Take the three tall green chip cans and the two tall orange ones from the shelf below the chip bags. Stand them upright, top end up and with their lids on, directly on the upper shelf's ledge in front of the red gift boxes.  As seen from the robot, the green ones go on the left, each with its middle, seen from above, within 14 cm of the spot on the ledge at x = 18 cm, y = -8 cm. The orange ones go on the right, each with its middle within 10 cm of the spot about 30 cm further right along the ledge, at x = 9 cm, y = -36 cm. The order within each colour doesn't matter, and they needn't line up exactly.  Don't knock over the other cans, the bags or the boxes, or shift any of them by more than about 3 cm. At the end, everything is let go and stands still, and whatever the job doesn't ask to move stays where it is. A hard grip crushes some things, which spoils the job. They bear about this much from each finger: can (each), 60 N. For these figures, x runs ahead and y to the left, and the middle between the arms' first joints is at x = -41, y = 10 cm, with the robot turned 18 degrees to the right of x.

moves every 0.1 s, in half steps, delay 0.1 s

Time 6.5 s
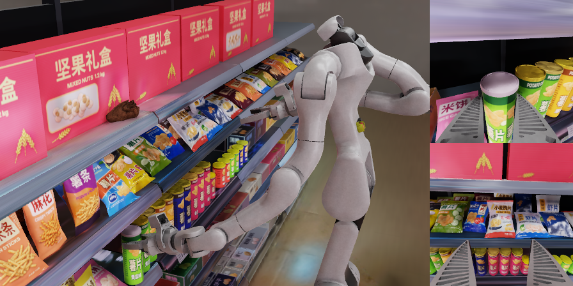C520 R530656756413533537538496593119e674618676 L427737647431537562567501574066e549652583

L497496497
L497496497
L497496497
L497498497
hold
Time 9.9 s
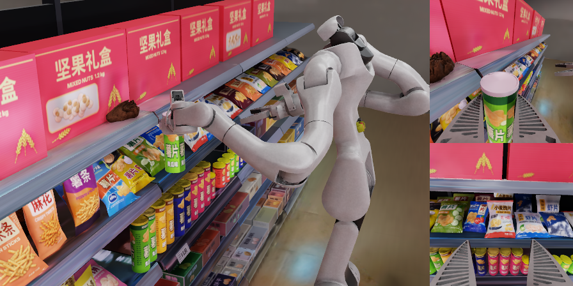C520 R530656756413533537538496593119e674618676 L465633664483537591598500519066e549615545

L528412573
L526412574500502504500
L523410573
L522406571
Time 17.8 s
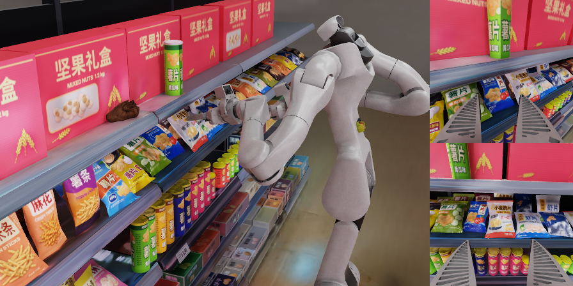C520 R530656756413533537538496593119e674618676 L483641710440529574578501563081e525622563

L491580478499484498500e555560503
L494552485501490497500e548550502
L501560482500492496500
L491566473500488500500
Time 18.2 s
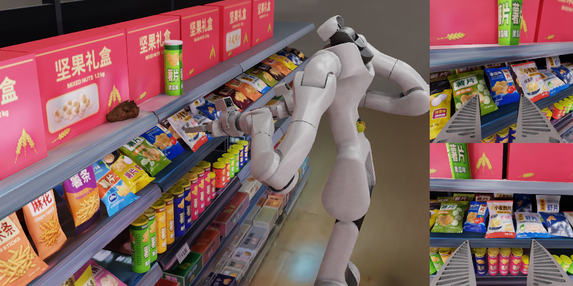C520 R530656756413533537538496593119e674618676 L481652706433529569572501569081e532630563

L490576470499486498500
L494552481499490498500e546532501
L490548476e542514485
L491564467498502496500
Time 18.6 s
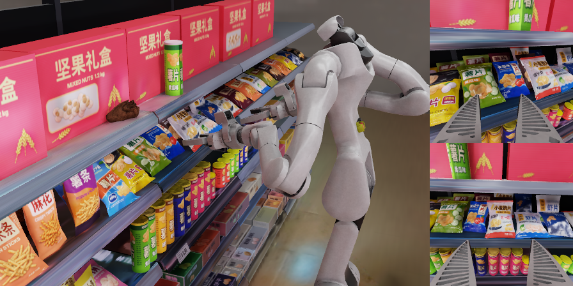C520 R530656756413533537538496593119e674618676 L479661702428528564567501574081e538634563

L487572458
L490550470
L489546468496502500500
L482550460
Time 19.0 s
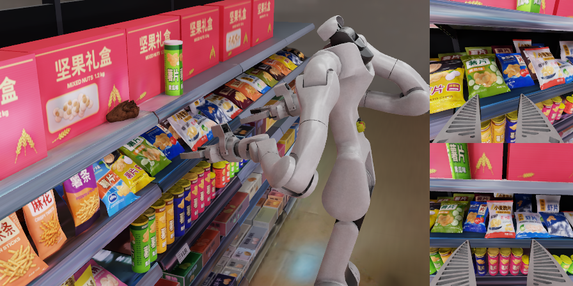C520 R530656756413533537538496593119e674618676 L477672696429529565568500574081e542630557

L480562450497502497500e515476474
L488544464e515486483
L491546463
L484550455497502499500
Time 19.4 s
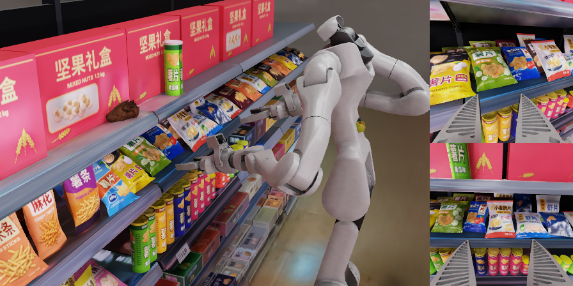C520 R530656756413533537538496593119e674618676 L473680688430531565568500573081e544626553

L480558446
L487542462
L487540462497502497500
L482546456
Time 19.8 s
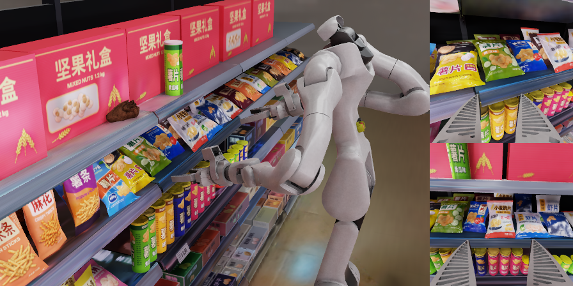C520 R530656756413533537538496593119e674618676 L470688681431531565569501573081e544623551

L477556444497502499500
L487540462
L484538461497502499500
L482546456
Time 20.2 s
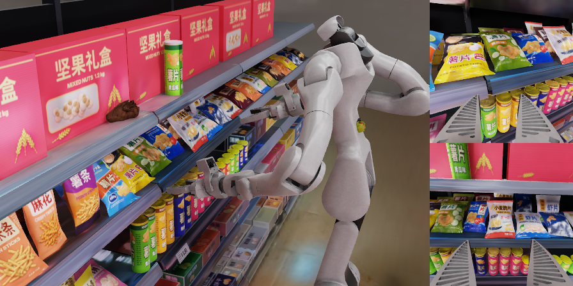C520 R530656756413533537538496593119e674618676 L466696672432533566570501571081e544621550

L477554444497502497500e512504497
L487538462
L489542461
L484548455497502499500
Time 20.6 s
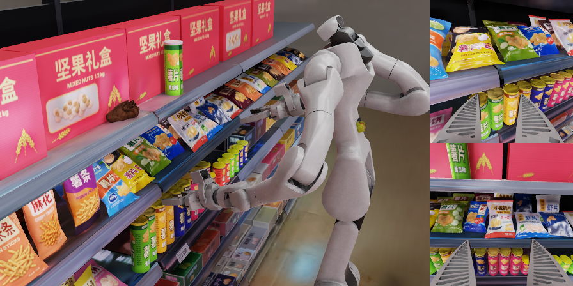C520 R530656756413533537538496593119e674618676 L463703665434534567571501570081e546620549

L479556448
L484536466
L482540473499502498500
L477552470
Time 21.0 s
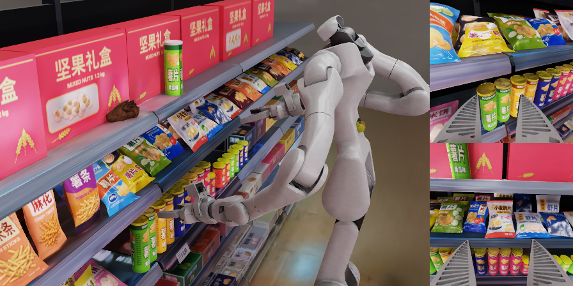C520 R530656756413533537538496593119e674618676 L459713656435535567572501569081e546623550

L470560463499500498500
L479538476
L477540490
L475554497
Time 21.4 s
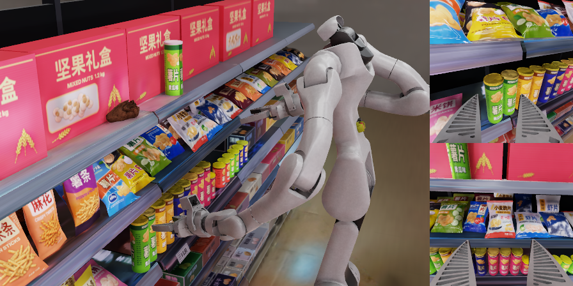C520 R530656756413533537538496593119e674618676 L455722650436536567572501569081e546628554

L471554499
L474542500
L486522502
L490520506
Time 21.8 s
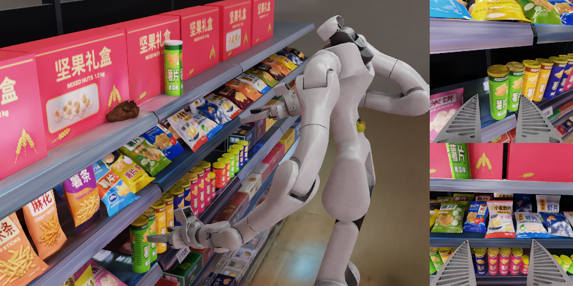C520 R530656756413533537538496593119e674618676 L450731649435536567572500569081e544635561

L492524507
L492524507
L492518507
L494516507
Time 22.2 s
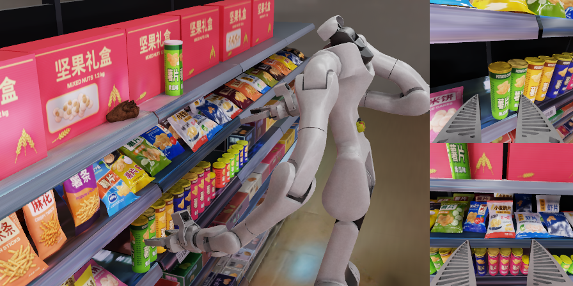C520 R530656756413533537538496593119e674618676 L448735650435536567572500569081e543638565

L496514506
L498514505
L500514506
L500514506
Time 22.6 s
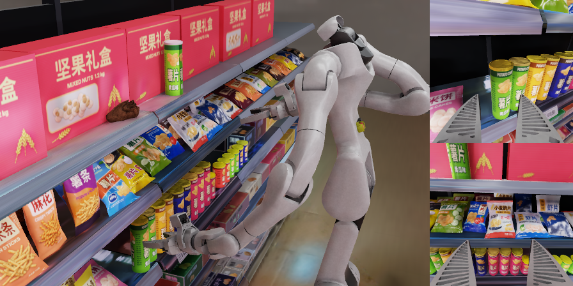C520 R530656756413533537538496593119e674618676 L446737650435536567572500569081e542640568

L500512506
L500508504
L503506503
L505504502
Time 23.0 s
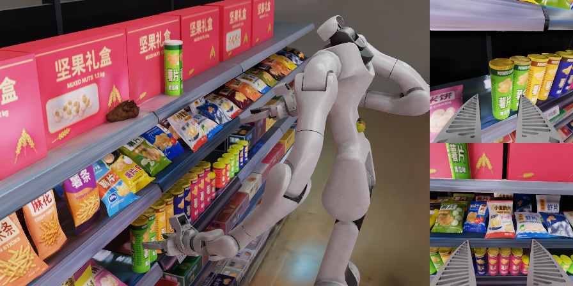C520 R530656756413533537538496593119e674618676 L445738651435536567572500569081e541641569

L506504504
L506504504
L506504504
L503504503
L503504501
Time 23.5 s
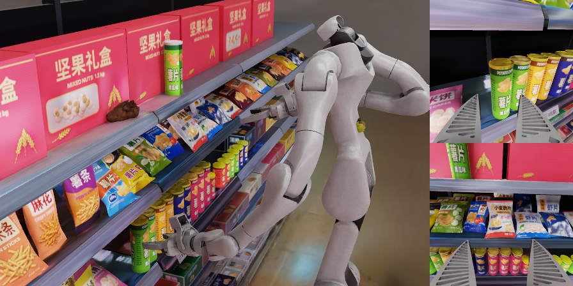C520 R530656756413533537538496593119e674618676 L446739651435536567572501569081e541641570

hold
hold
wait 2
L487500516
L472500531
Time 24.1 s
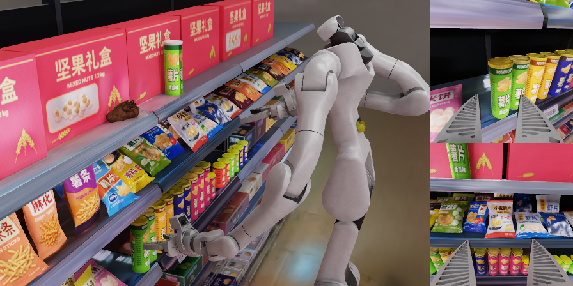C520 R530656756413533537538496593119e674618676 L446739651436536567572501569081e541641570

L459498543
L454498547
L454498547
L458498541
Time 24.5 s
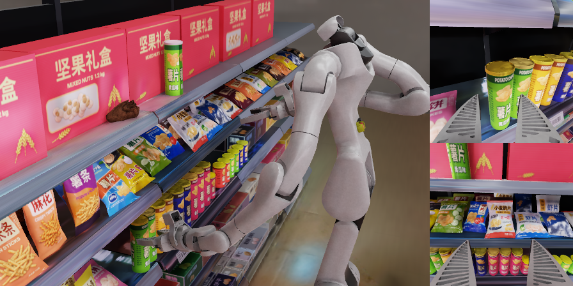C520 R530656756413533537538496593119e674618676 L439739659436536568573501569081e536643576

L472498527
L478498520
L482500518
L486500514
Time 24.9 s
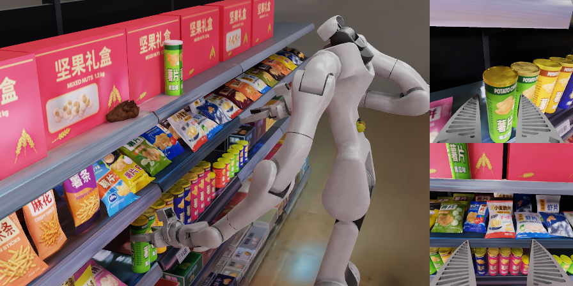C520 R530656756413533537538496593119e674618676 L433739665435536568573501569081e532644582

L488502513
L488502513
L488500513
L492500507
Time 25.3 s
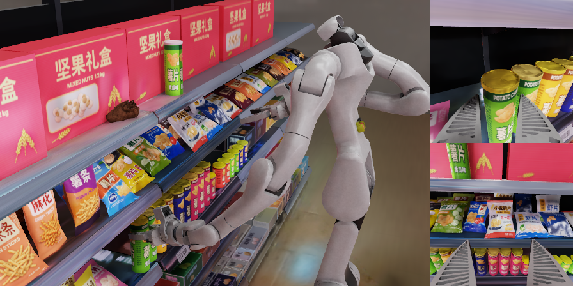C520 R530656756413533537538496593119e674618676 L431739667435536568572501569081e530644585

L496502502499500498495
L500502500497502499495
L500500500500502500490
L497500499500500500490
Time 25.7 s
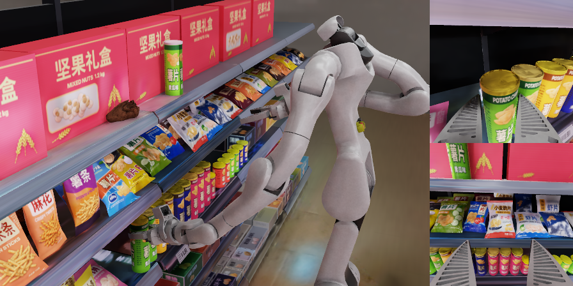C520 R530656756413533537538496593119e674618676 L430739668436537568573501568075e529644586

L497500499500498500490
L497498499500498500490
L499500498500500500495
L499500498500500500495
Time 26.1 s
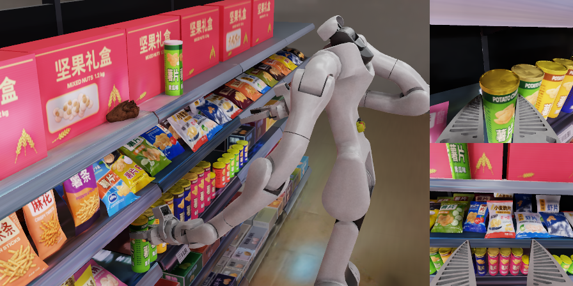C520 R530656756413533537538496593119e674618676 L430739668436537568573501569068e530644585

L499488498500500500495
L500478500500500500505
L499486498
L500498496
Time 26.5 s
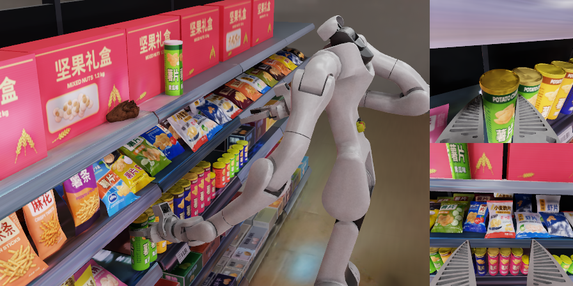C520 R530656756413533537538496593119e674618676 L430737669436536568573501568068e530643583

hold
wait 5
L516498481
L536496462
L554498452
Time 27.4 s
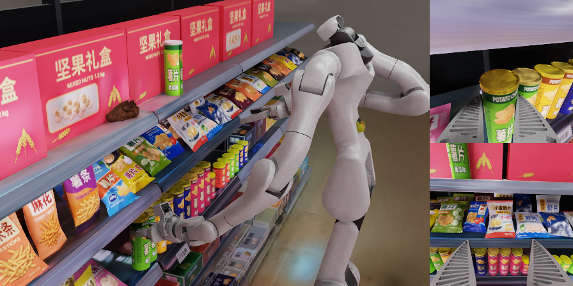C520 R530656756413533537538496593119e674618676 L432736666436536568573501569068e532642580

L562498451
L565494452
L542498470500502500500
L546494479500504500500
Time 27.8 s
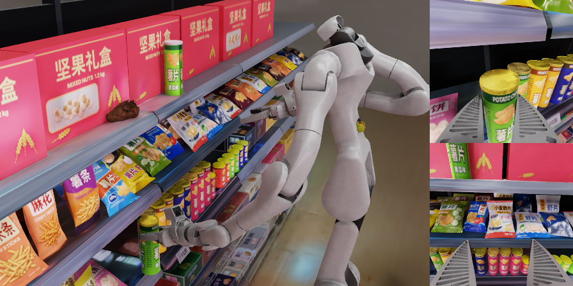C520 R530656756413533537538496593119e674618676 L442735657436537568573501569068e539639569

L556482479500506500500
L569480472500506500500
L546488481
L549464499
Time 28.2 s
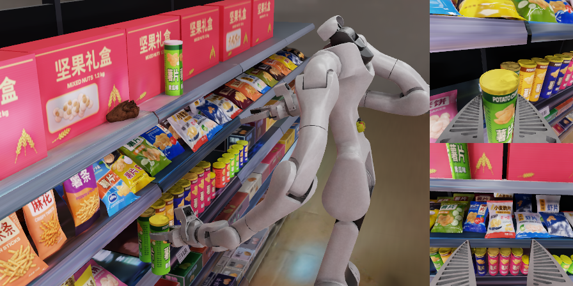C520 R530656756413533537538496593119e674618676 L452732653438537570575501566068e544635561

L561432512
L563418533e529446445
L547418548499500498500e522454459
L543416558499498498500
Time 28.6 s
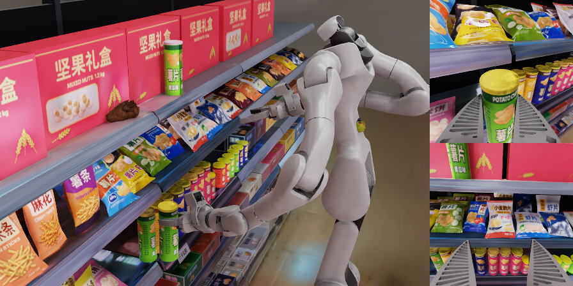C520 R530656756413533537538496593119e674618676 L460717657437535569574501567068e547627552

L539414560499498498500
L533408560499496498500
L533408560
L533406560500498500500
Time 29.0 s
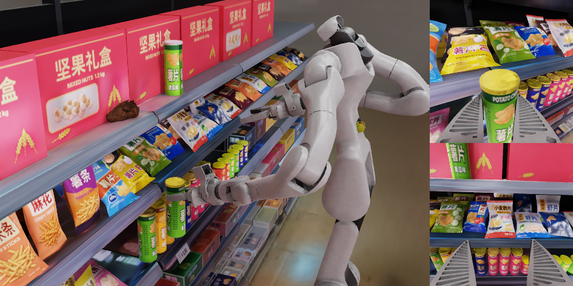C520 R530656756413533537538496593119e674618676 L466698668435536567572500570068e547620548

L528406558498496501500e503498497
L526404559e505508502
L528402558502496499500
L524396553502496499500
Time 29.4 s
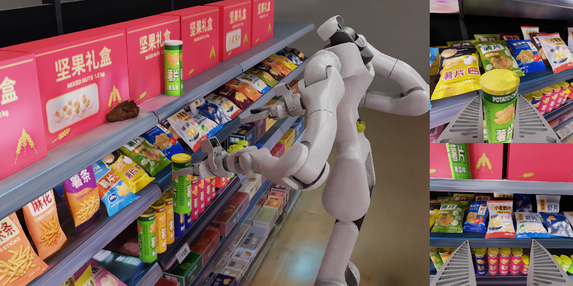C520 R530656756413533537538496593119e674618676 L471680679433537564570501572068e547618547

L517390553503496501500
L514386550
L513384549
L508378546502508504500e475540538
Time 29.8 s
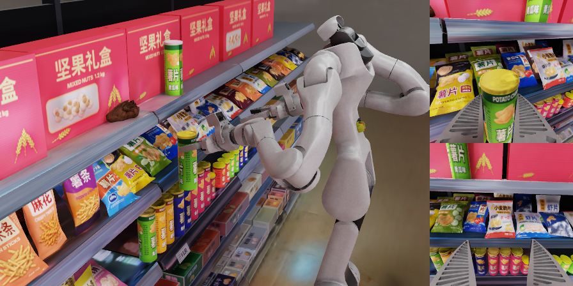C520 R530656756413533537538496593119e674618676 L476660689432538563568500574068e543623551

L505376543502516506500e469526534
L508378540502518504500
L507380534502518504500
L499370530502520506500
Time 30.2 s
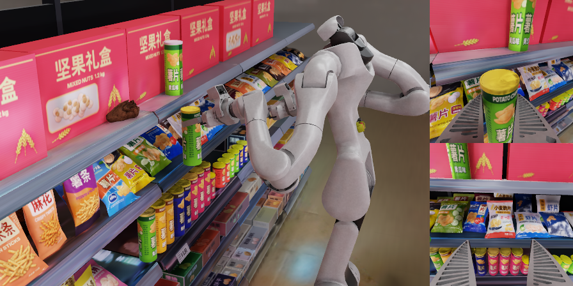C520 R530656756413533537538496593119e674618676 L479639697439539570575499566068e535625557

L496374528502520506500
L489374522500518506500
L488372518500516506500
L485370517500516506500e448378493
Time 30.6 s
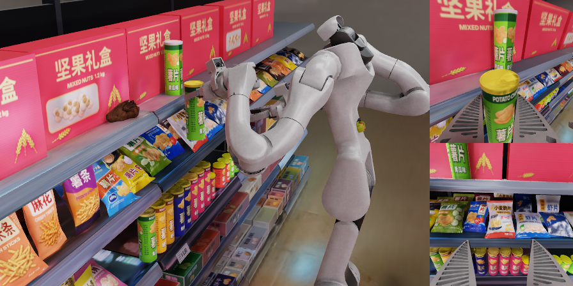C520 R530656756413533537538496593119e674618676 L481616702451538578585499553068e521613561

L488372518502518506500e461374490
L484366515502516506500
L489370515502516504500
L474376521502512506500
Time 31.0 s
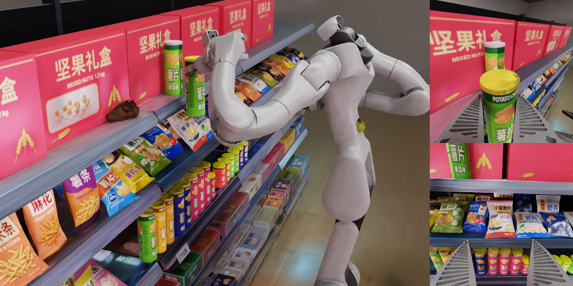C520 R530656756413533537538496593119e674618676 L481594706462538584591499541068e512593561

L459386527504510505500
L447428528503500503500e468452532
L433468527502490504500e476466527
L427484528503486503500
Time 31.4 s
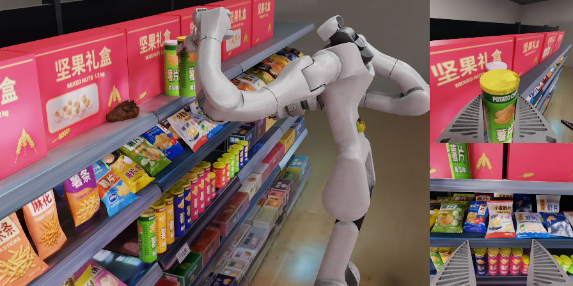C520 R530656756413533537538496593119e674618676 L475580710466538586593500537068e505583567

L451486518503492501500
L457496522
L446506526
L449510527e486500523
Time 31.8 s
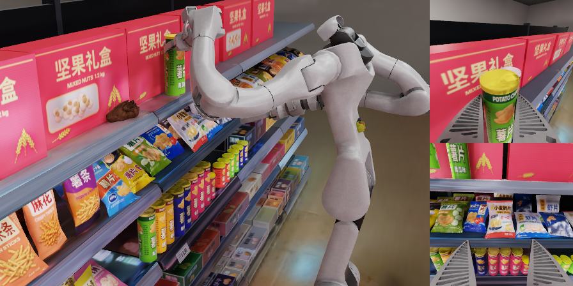C520 R530656756413533537538496593119e674618676 L462579715460537584591501542068e501581573

L463508521e492494512
L468504517
L472506516
L477510513
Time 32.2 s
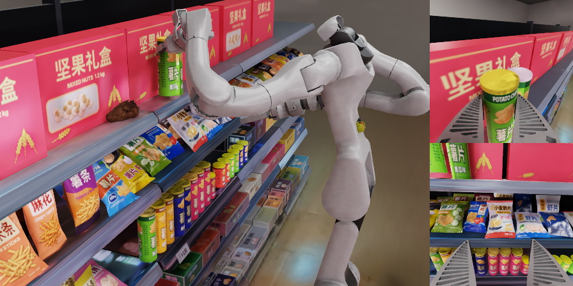C520 R530656756413533537538496593119e674618676 L455582719460537584591501542068e499581576

L481510512
L488506507
L493508505e502494495
L494510502e505494491
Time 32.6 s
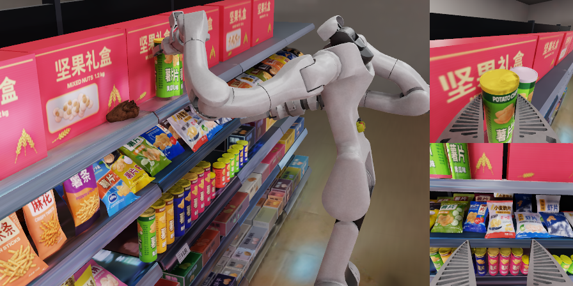C520 R530656756413533537538496593119e674618676 L453584721461537584591501542068e499582577

L491504499
L494504500
L496510502
L497510503
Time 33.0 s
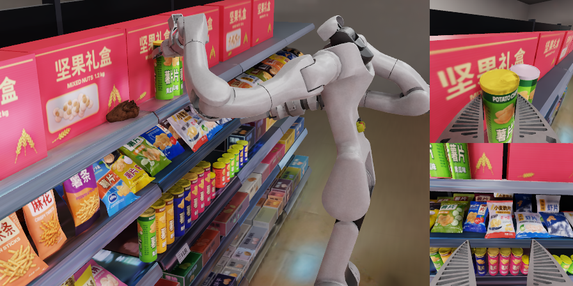C520 R530656756413533537538496593119e674618676 L452585721461537584591501542068e499582576

L497506503
L496502502
hold
hold
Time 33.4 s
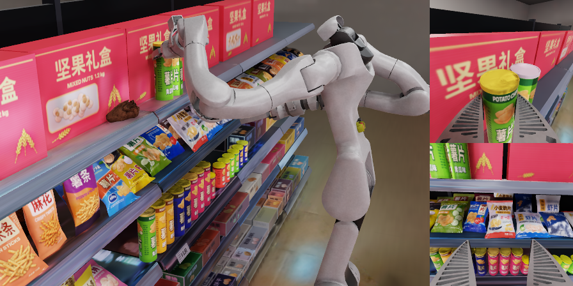C520 R530656756413533537538496593119e674618676 L452586721461537584591501542068e499583576

hold
hold
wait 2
L498504501
L498506501
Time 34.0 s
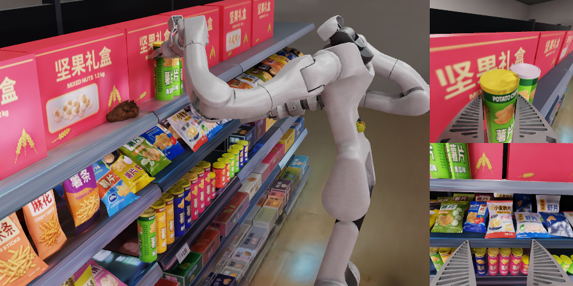C520 R530656756413533537538496593119e674618676 L452586721461537584591501542068e499583576

L499506498500498500515
L499506498500498500515
L504502500500500500511
L505496502
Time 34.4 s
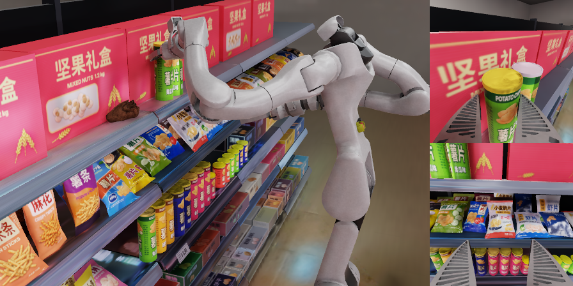C520 R530656756413533537538496593119e674618676 L451587721460537584590501543081e499583576

L505496502
L503496501
L503496501
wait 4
L512500476
L524500452
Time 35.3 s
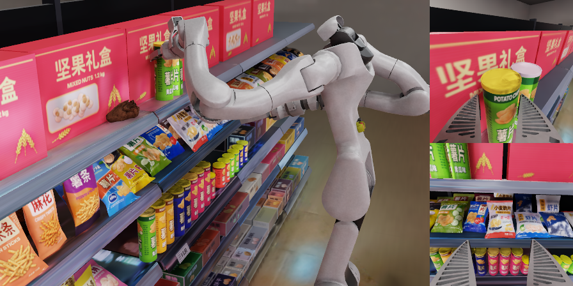C520 R530656756413533537538496593119e674618676 L451587721460537584590501543082e499583576

L537520448
L550536458
L551540466
L553546481495498498500
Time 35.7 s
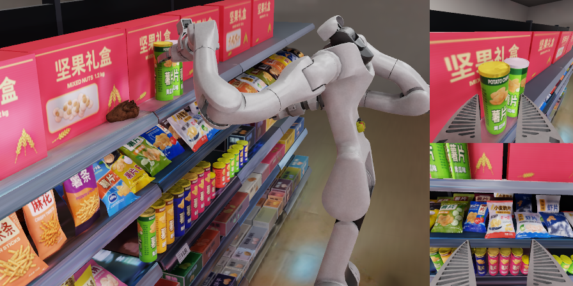C520 R530656756413533537538496593119e674618676 L459587713460535584591501543082e506584567

L555550493495498498500
L560548499
L540532499e505516496
L536540498497498497500e506520498
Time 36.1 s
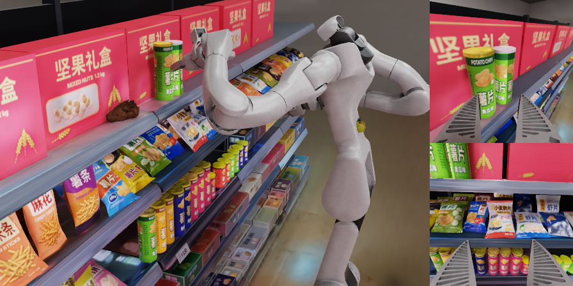C520 R530656756413533537538496593119e674618676 L471596711459537583590501543082e510585562

L543554500
L554562500
L531542496
L517552493499494498500
